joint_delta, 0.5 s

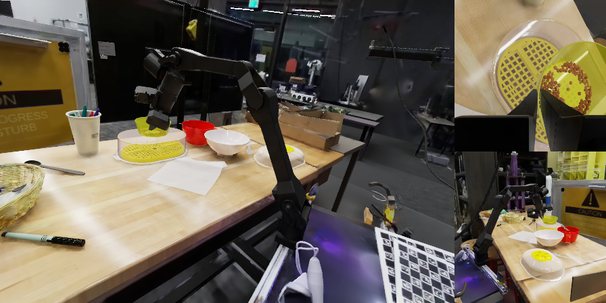R joints 1 120 120 -65 -4 -42, 499 22 112, 43 8 -90, 64 -73 25, 2. Camera -37 519 337, 42 -83 -37, -86 -49 13

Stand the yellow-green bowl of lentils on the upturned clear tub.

R500498499501500499525
